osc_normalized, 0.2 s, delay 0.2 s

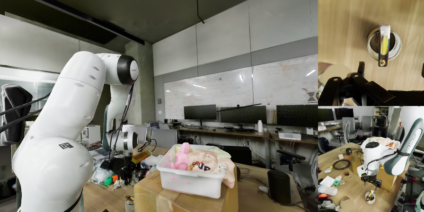R 439 221 165, -1 0 -100, -100 -9 1, 82. Camera -99 -391 602, 81 58 1, 58 -81 -5

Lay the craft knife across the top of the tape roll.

done
